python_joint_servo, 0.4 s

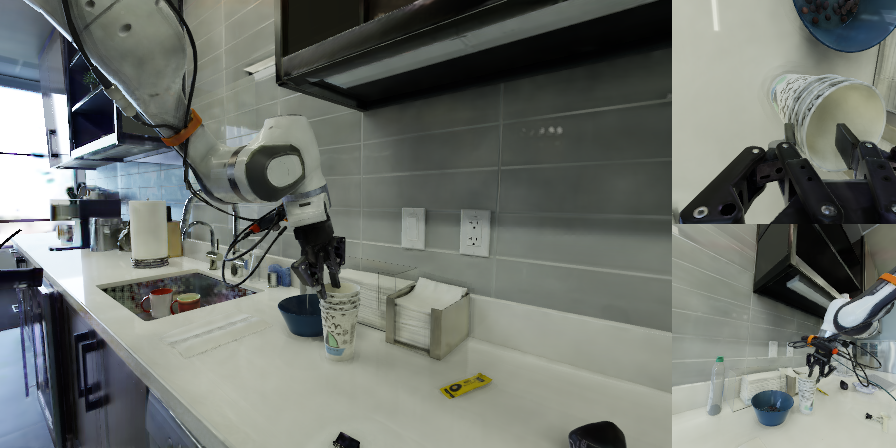R joints -24 -2 26 -132 1 150 92, 590 24 158, 32 2 -95, 95 1 32, 37. Camera 104 -437 348, 74 67 -8, 67 -74 0
arm.servo_j([-0.423, -0.037, 0.462, -2.306, 0.011, 2.611, 1.613])
arm.gripper.move(0.037)

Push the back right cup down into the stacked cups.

arm.servo_j([-0.416, -0.142, 0.451, -2.305, 0.079, 2.517, 1.563])
arm.gripper.move(0.044)
